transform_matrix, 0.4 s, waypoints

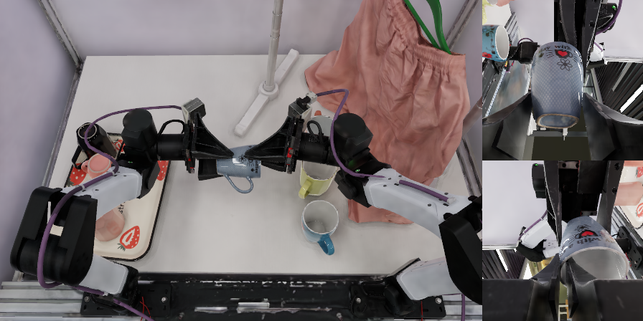R 234 18 271, 21 98 -1, -2 0 -100, 7. L 233 67 240, 1 -100 -1, 4 -1 100, 60. Camera -170 17 948, 50 3 -87, 1 -100 -3
right matrix: 0.978 -0.021 0.205 0.234 -0.205 -0.002 0.979 0.018 -0.020 -1.000 -0.006 0.271; gripper: 0.007
left matrix: 0.999 0.038 0.007 0.233 0.008 -0.008 -1.000 0.067 -0.038 0.999 -0.008 0.240; gripper: 0.060

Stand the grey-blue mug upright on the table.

right matrix: 0.977 -0.016 0.214 0.236 -0.214 -0.003 0.977 0.018 -0.015 -1.000 -0.007 0.274; gripper: 0.000
left matrix: 1.000 0.012 0.000 0.232 0.000 -0.006 -1.000 0.071 -0.012 1.000 -0.006 0.243; gripper: 0.083
